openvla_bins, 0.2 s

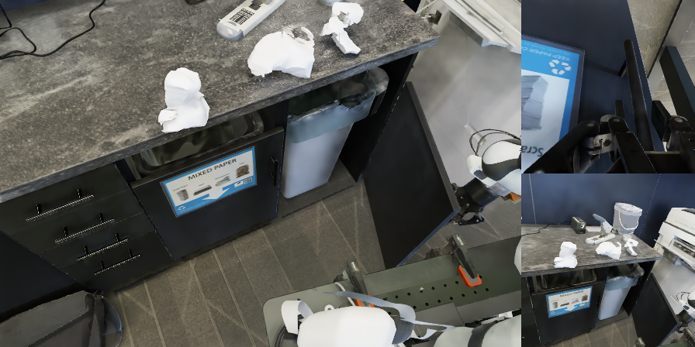R 538 132 1095, -45 62 64, 36 78 -50, 32. Camera 685, 0 -52 -85

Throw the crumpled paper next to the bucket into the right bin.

127 128 128 128 127 128 128
